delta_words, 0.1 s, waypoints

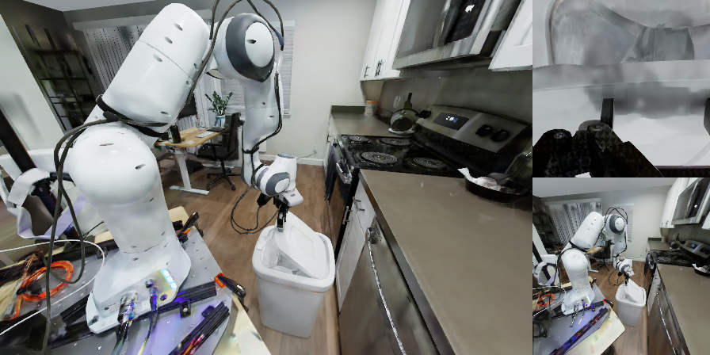R 74 579 627, 0 100 0, 28 0 96, 64. Camera 401, 0 46 89, 100 0 0

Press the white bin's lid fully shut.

R left 20 down 80 away 20 cw 1 close 1
